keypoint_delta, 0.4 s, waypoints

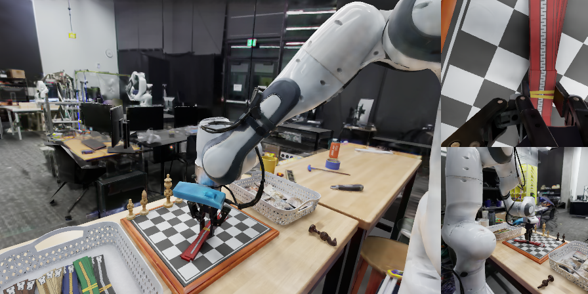R -15 405 571, -1 100 0, -92 -1 40, 27. Camera 443, 1 24 97, 100 -6 0

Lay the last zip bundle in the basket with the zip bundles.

R489383491478499513526500488
